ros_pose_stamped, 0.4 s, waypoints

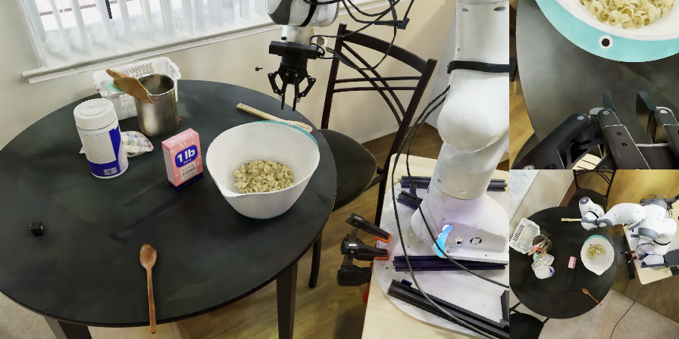R 440 -244 177, -2 37 -93, 99 13 3, 28. Camera 185 801 839, 25 -72 -64, -95 -32 0
pose: {position: {x: 0.4405, y: -0.2438, z: 0.1765}, orientation: {x: -0.645, y: -0.741, z: -0.133, w: 0.132}}
gripper: {position: 0.0280}

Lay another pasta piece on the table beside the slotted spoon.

pose: {position: {x: 0.4418, y: -0.1145, z: 0.2016}, orientation: {x: -0.625, y: -0.778, z: -0.015, w: 0.060}}
gripper: {position: 0.0287}
